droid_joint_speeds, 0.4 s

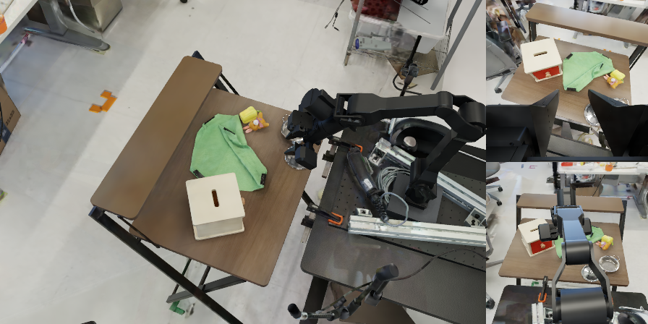R joints 10 83 62 -29 -3 -6, 386 77 244, 62 16 -77, 28 -96 4, 46. Camera 214 801 1297, 21 -50 -84, -92 -39 0

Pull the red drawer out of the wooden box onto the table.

[0.22, 0.86, 0.20, 0.24, -0.15, -0.28, 0.47]
